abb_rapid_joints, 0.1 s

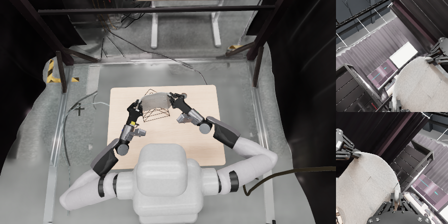R joints 32 60 -65 -115 12 -10 -19, 455 -34 378, 69 71 13, 49 -60 64, 9. L joints 18 51 25 -128 8 3 26, 421 138 376, 92 -35 16, -18 -75 -64, 9. Camera -8 6 1379, 34 -2 -94, -4 -100 1
T_ROB_R: MoveAbsJ [32.1,60.3,-65.0,-115.2,11.9,-10.5,-19.4], vmax, fine, tool0;
T_ROB_R: g_MoveTo 9.0;
T_ROB_L: MoveAbsJ [17.6,50.9,25.3,-127.9,7.9,3.1,25.6], vmax, fine, tool0;
T_ROB_L: g_MoveTo 8.8;

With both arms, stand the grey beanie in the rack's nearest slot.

T_ROB_R: MoveAbsJ [32.9,59.1,-64.8,-114.1,12.2,-10.3,-18.8], vmax, fine, tool0;
T_ROB_R: g_MoveTo 0.0;
T_ROB_L: MoveAbsJ [15.9,50.2,25.1,-127.0,7.2,2.8,24.8], vmax, fine, tool0;
T_ROB_L: g_MoveTo 0.0;
